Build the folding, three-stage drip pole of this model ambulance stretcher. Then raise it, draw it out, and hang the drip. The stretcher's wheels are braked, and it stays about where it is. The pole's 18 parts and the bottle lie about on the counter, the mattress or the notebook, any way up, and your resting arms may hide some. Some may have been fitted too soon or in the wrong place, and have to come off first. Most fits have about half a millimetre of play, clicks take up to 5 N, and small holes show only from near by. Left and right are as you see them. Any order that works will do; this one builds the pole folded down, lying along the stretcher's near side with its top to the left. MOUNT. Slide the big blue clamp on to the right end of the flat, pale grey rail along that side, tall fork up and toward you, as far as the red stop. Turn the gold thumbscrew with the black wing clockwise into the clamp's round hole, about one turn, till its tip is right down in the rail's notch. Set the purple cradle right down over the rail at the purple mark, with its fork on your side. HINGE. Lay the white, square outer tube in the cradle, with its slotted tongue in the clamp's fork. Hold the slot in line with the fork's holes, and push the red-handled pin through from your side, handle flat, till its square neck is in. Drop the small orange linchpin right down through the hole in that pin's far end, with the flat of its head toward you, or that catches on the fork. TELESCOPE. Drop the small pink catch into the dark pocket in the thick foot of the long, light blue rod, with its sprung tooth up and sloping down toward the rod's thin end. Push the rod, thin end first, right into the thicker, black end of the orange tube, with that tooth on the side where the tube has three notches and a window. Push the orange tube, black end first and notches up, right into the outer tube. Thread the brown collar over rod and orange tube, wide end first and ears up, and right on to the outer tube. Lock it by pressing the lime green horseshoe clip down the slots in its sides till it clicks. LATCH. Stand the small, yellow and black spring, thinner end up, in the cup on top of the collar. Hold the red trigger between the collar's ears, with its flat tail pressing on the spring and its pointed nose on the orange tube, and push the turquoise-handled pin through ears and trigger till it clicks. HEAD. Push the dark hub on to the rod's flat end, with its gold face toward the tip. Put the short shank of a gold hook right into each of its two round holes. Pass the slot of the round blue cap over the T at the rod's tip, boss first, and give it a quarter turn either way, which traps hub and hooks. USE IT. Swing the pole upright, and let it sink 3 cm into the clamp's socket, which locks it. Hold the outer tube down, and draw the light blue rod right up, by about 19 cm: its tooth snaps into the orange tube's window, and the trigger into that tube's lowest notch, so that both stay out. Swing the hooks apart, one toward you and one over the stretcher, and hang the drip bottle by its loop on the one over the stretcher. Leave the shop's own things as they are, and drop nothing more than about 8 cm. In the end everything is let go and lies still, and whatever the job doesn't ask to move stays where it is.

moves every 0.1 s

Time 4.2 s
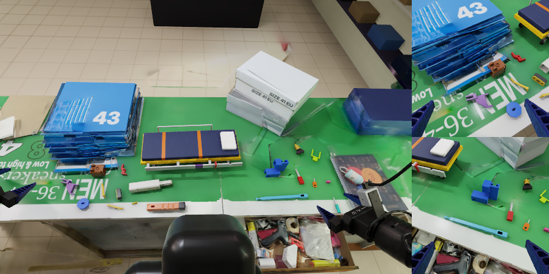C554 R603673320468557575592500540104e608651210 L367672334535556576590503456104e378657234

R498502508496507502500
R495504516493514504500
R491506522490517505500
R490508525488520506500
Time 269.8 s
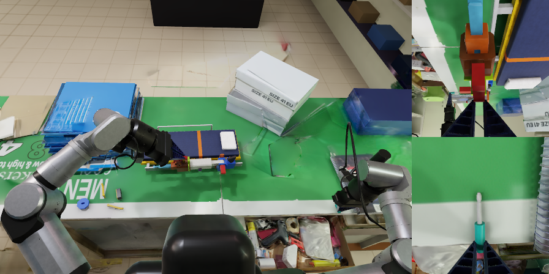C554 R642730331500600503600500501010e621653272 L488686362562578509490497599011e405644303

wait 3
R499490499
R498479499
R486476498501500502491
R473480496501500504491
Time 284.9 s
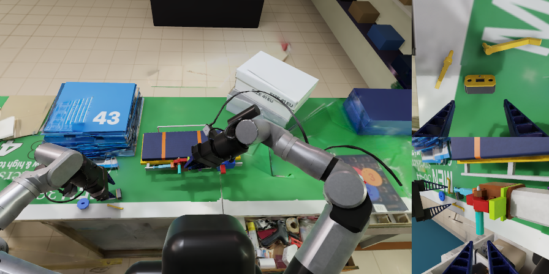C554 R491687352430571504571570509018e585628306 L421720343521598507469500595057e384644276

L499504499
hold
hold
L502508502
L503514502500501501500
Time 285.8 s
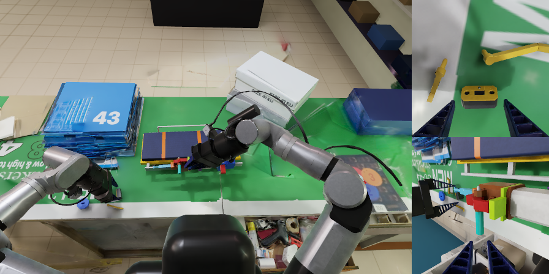C554 R491687352430571504571570509018e585628306 L423727344520598506469500595057e385646278

L501506501
L501507500
L501506500
L501507500
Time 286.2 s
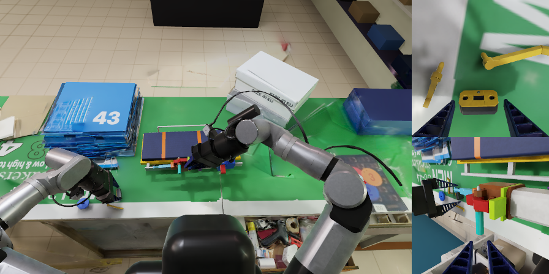C554 R491687352430571504571570509018e585628306 L423729344520598506469500595057e385647279

L501507500
L500505500
L500502500500500500460
L500500500500500500460
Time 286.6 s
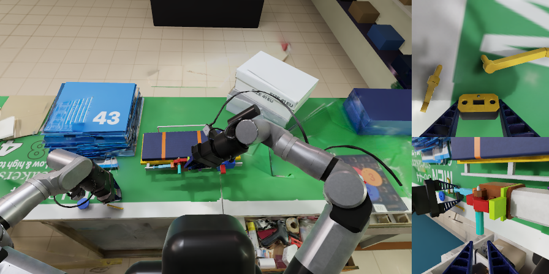C554 R491687352430571504571570509018e585628306 L423731344520598506469500595043e385647279

L500500500500500500460
L500500500500500500460
L500500500500500500460
L500500500500500500460
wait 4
R493493494500502502500 L500489500
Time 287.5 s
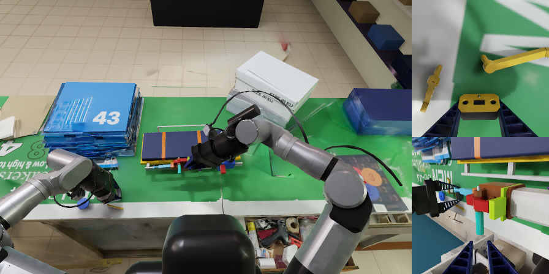C554 R491687352430571504571570509018e585628306 L423731344520598506469500595042e385647279

R487486488500503505500 L500477500
R478484479500504508500 L509469507501502499490
R472485473501505510500 L517468511502504499490
R472495471501504509500 L530462518503507499490
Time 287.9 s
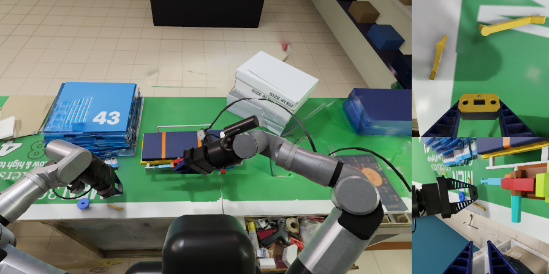C554 R480680344422561510562578504018e588626303 L428719346520598505474500597042e387645282

R477505475500503508500 L539456523503508499490
R485511482500502505500 L544459526503509498490
R490511487500502504500 L543466526503509498490
R496506494 L537478522502508498490
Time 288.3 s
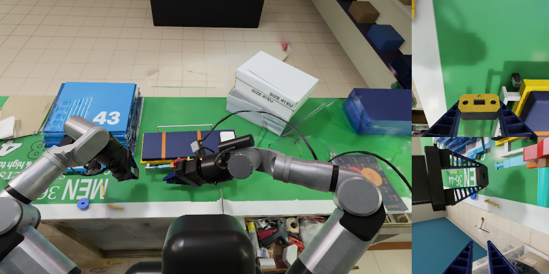C554 R474683337418555513556583503018e589626302 L445705355523597505487498599042e396643293

R500503498 L532485519502506498490
R501501501 L524492512501503499490
L520495507
L510498503
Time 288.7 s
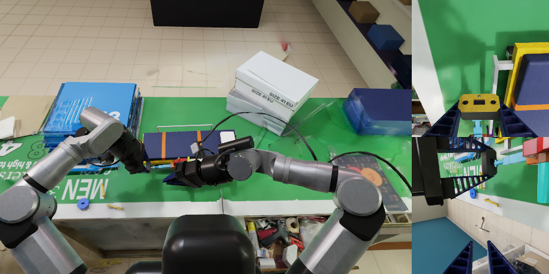C554 R474683337417555513556583503018e589626302 L455703359525597505491497600042e402642300

L503498501e502494499
Le501494498
hold
hold
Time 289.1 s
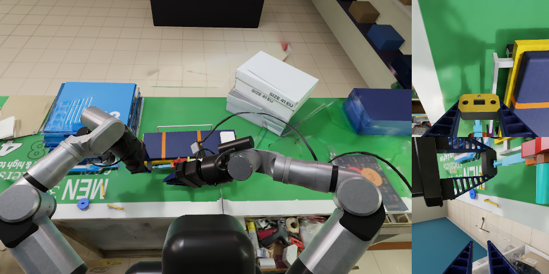C554 R474683337417555513556583503018e589626302 L455702359524597505491497600042e403641300

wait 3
L502500499
L503500497499498500490
L503500496
L501500498
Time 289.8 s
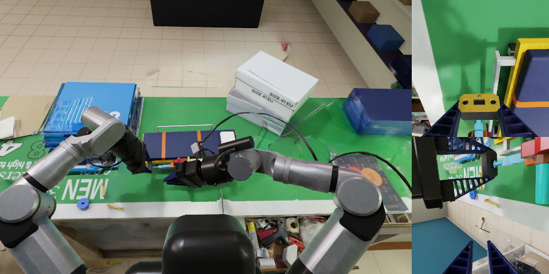C554 R474683337417555513556583503018e589626302 L456702359525597505489497599042e403641299

hold
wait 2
L501501499500501500490
L501500500500502500490
hold
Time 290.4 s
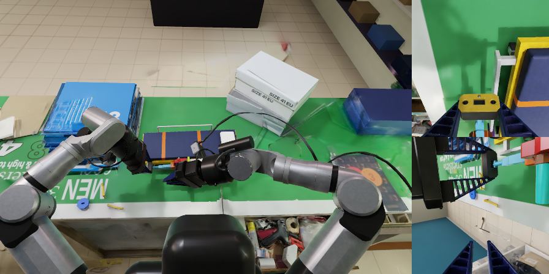C554 R474683337417555513556583503018e589626302 L456702359525597505491497600042e403641300

hold
L503500500
L505500500
L505500500
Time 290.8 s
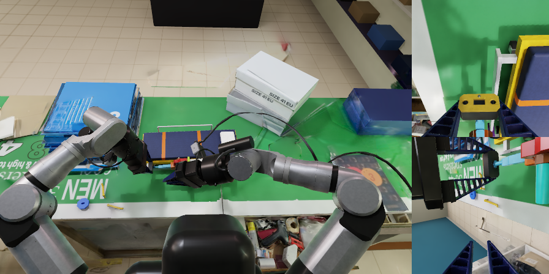C554 R474683337417555513556583503018e589626302 L457702359525597505490498599042e404640300

L505500500e504491500
L507500500e505490500
L503500501
hold
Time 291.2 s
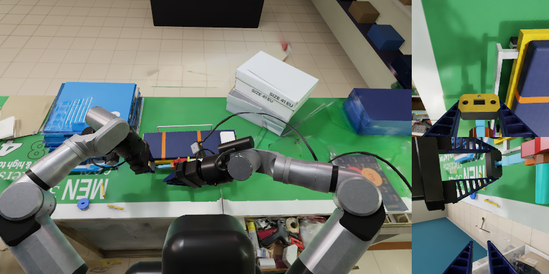C554 R474683337417555513556583503018e589626302 L459702359525597505490497600042e405638300

hold
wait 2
L504500501
L507500501
L509500501
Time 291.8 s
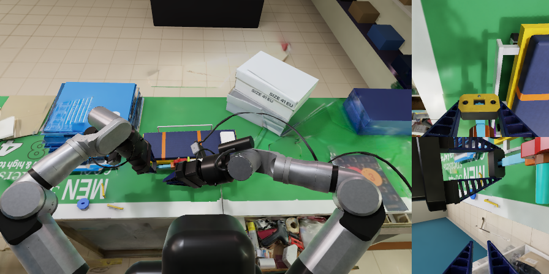C554 R474683337417555513556583503018e589626302 L461702359525597505491498600042e406638301

L508500501
L507499501
L506499501
L505500501e505494500
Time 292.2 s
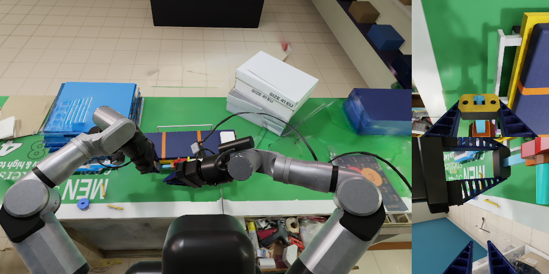C554 R474683337417555513556583503018e589626302 L464702359525597505491498600042e408638302

L505500501e505493500
L504500501
L505500501
L503500501
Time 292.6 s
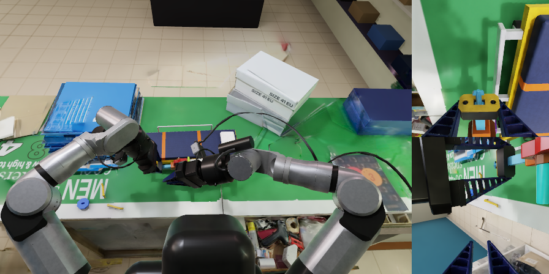C554 R474683337417555513556583503018e589626302 L465702359525597505491497600042e409636302

hold
hold
hold
L500500500500500500514
L500500500500500500508
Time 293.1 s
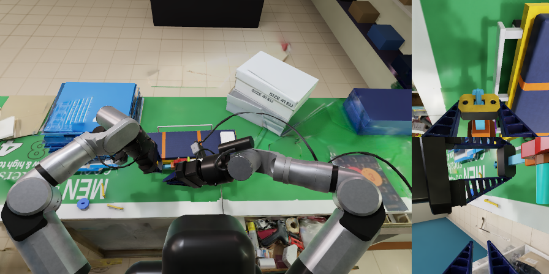C554 R474683337417555513556583503018e589626302 L466702359525597505491497600046e409636302

L500500500500500500507
hold
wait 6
R506494504496508501500 L497488500
R512488507493516502500 L494476499
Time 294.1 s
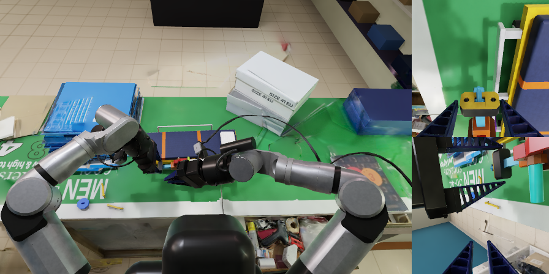C554 R475682338418555518555584494018e590624299 L465700359524597504491498600050e409635301

R524486512491524503511 L492474499503499499500
R534489515488529504511 L491478499504499498500
R541499520488530504521 L481488493511497496500
R543508522488530504516 L472494489517495493500
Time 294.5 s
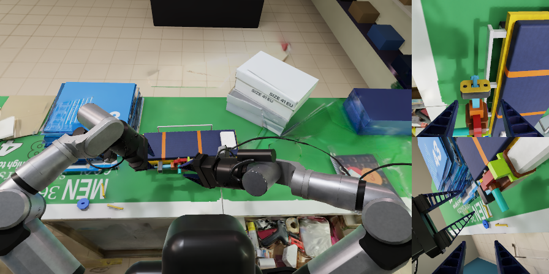C554 R487679345425555538542583464034e594615287 L460692359528595514487489599050e403633295

R538520524488529504521 L467505484517495493500
R530527525489527503513 L471512484516496493500
R519530521490522502508 L479511487513497495500
R511528518492518501500 L486508490510497496500
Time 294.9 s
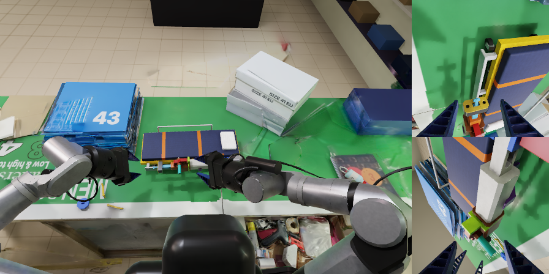C554 R500689356442559557515576437055e586608284 L447694355535584540477466591050e385636272

R504524512494513501500 L495504494505499498500
R501519508496508501500 L498504496
R499510504498504500500e482495505 L501501498
R499503501e487494499
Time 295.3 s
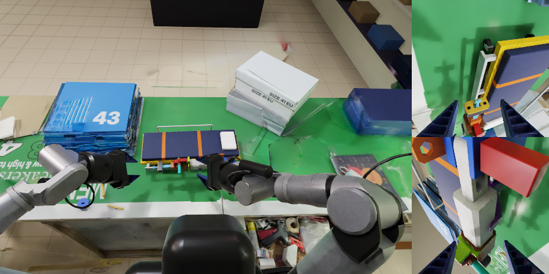C554 R500696359448562559507572431056e578606288 L446695354536583543476464590050e384637268

hold
hold
hold
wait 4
R498502502
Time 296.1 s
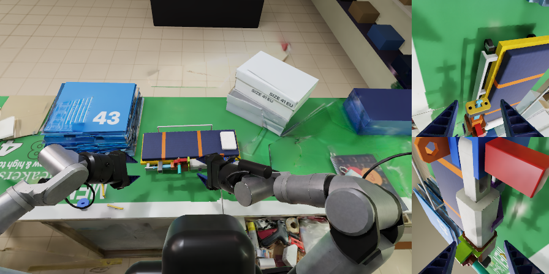C554 R501695359448561560508573432056e577606288 L447695353536583543476464590050e384637268

R496503504
R495504504
R495504504
R496504504
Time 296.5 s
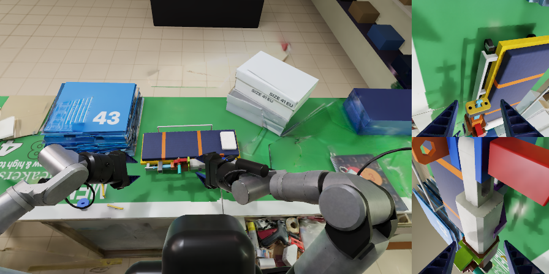C554 R499697361448561560508573432056e575606290 L447695353536583543476464590050e384637268

R496504503
R497503503e491499503
R497503502e491499503
R499502502
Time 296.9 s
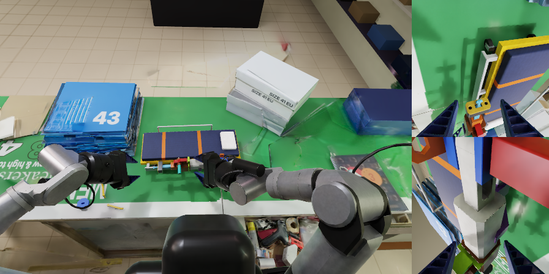C554 R498698362448561559508573432056e572606291 L447695353536583543476464590050e384637268

R498502502
R498503502
R497503503
R497503503
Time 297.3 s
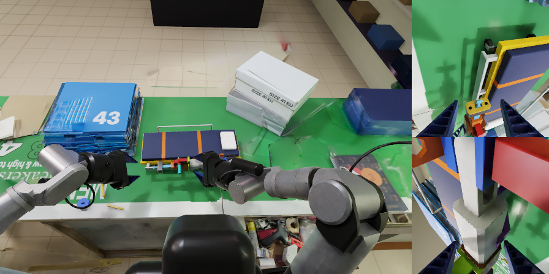C554 R497699363448561560508573432056e571607293 L447695353536583543476464590050e384637268

R496503502
R497503502
R497503502
R497503502
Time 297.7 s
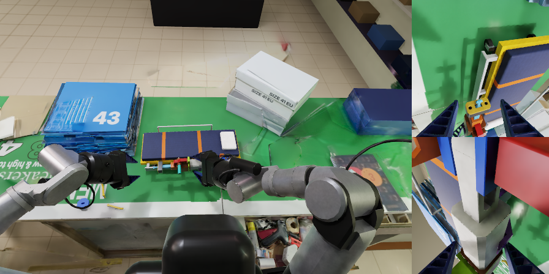C554 R496700364448561560508573432056e570608294 L447695353536583543476464590050e384637268

R498502501500500501460
R499501500500500501460
R499500499500500500460
R499499499500500500462
